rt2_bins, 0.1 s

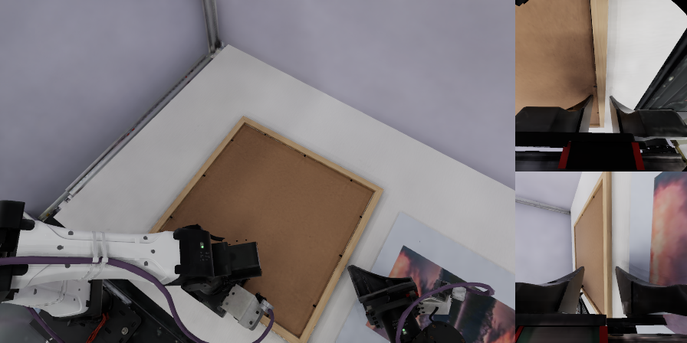R 349 -117 56, 69 63 -37, -1 -50 -87, 66. L 171 144 24, -1 -10 -99, -100 -2 1, 37. Camera 137 -6 756, 37 26 -89, 57 -82 0

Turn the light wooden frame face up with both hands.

0 128 128 128 128 128 128 61 128 128 128 128 128 128 196
